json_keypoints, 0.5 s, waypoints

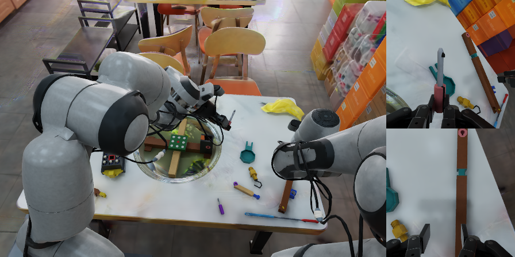R 410 -330 116, 19 -6 -98, -34 -94 -1, 49. L 543 -85 156, -2 -70 -72, -63 -55 55, 16. Camera -120 -2 952, 63 5 -78, 8 -100 0
{"right": {"points": [387.2, -323.3, 233.7, 421.9, -297.8, 116.5, 398.6, -362.9, 115.9]}, "left": {"points": [545.7, -1.4, 242.2, 531.8, -94.7, 165.9, 554.7, -75.0, 146.2]}}

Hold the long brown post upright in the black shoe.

{"right": {"points": [364.7, -341.5, 208.9, 405.7, -319.5, 93.0, 381.7, -384.8, 93.0]}, "left": {"points": [545.9, -1.5, 242.3, 537.0, -90.5, 161.8, 550.0, -79.4, 150.6]}}
